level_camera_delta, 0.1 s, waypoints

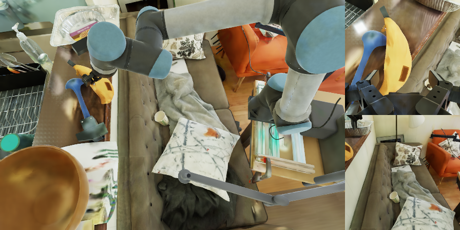R -248 484 434, -38 83 41, 73 -1 69, 85. Camera 1199, 0 87 49, 100 0 0

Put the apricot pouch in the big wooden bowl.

R491502497501498501500
